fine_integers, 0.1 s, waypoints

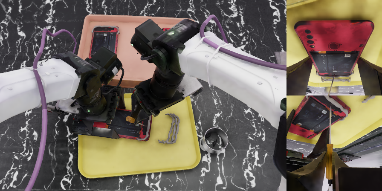R 235 4 99, -15 22 -96, -83 -55 0, 10. L 256 65 16, -2 -11 -99, 99 -14 -1, 81. Camera -6 -7 710, 44 0 -90, 1 -100 0
23505,419,9937,-26379,14152,3627,1046,25551,6453,1597,23229,20094,-1318,8127

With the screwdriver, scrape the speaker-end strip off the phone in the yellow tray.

23014,-1028,9926,-26547,14119,3523,0,25437,6634,1321,23309,20176,-1271,6226
